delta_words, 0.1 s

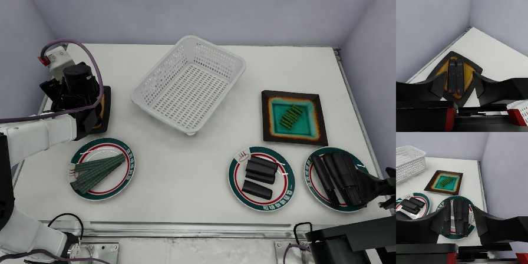R 441 553 186, -8 18 98, 100 0 8, 70. L -364 569 444, -61 32 72, 76 0 65, 69. Camera 707, 1 88 47, 100 -1 0

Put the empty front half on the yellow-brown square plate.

done
